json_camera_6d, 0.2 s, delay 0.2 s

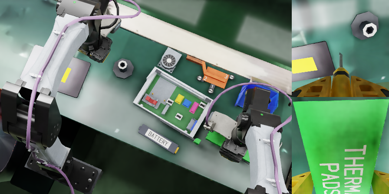R 251 127 1014, -1 28 96, 49 -84 25, 62. L -137 -121 975, 0 24 97, 85 50 -13, 19. Camera 1064, 0 -24 -97
{"right": {"position": [0.251, 0.127, 1.014], "rotation": [-0.871, -0.475, 0.124, 0.491, -0.835, 0.247], "gripper": 0.062}, "left": {"position": [-0.137, -0.121, 0.975], "rotation": [0.520, -0.830, 0.200, 0.854, 0.505, -0.126], "gripper": 0.019}}

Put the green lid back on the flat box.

{"right": {"position": [0.260, 0.119, 1.027], "rotation": [-0.846, -0.510, 0.156, 0.532, -0.788, 0.309], "gripper": 0.060}, "left": {"position": [-0.137, -0.121, 0.975], "rotation": [0.521, -0.830, 0.200, 0.853, 0.505, -0.128], "gripper": 0.005}}
